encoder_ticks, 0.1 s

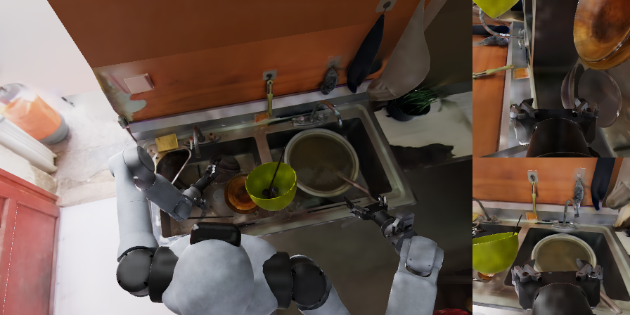R joints -131 51 109 121 50 -35 -54, 297 -462 416, 77 28 -58, 35 -94 2, 90. L joints 160 69 -48 -97 -38 22 -74, 506 61 157, 82 -51 -27, -23 14 -96, 89. Camera -19 -43 1409, 41 2 -91, 3 -100 -1
559,2625,3288,3429,2621,1655,1435,90,3864,2834,1502,945,1618,2298,1204,89

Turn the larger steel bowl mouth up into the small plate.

559,2625,3288,3429,2621,1655,1435,90,3860,2839,1493,946,1614,2301,1206,90
